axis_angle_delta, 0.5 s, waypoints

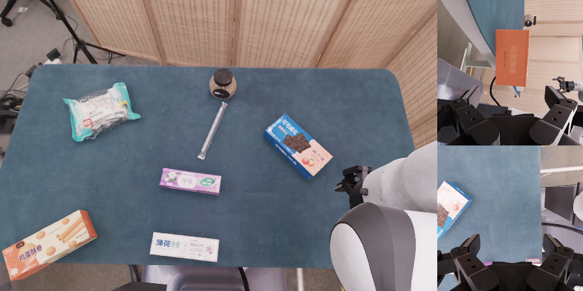R 325 -250 300, -3 3 -100, -100 2 3, 85. L 76 581 36, 56 -81 -15, 12 -10 99, 85. Camera 241 -5 842, 35 3 -94, 9 -100 0

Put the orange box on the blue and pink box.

left position: 0.1 0.2 -1.0; rotation: -0.65 -0.76 0.03 9.0; gripper: 8.5
